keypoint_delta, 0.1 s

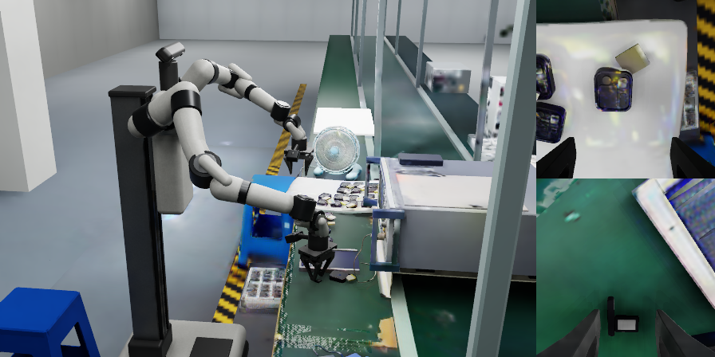R 140 811 1414, 0 100 1, 69 0 72, 32. L 115 699 1989, 0 100 0, -95 0 30, 56. Camera 828, 0 34 94, 100 0 0

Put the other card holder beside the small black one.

R501470504495499498507500498 L500500500496500502505500499
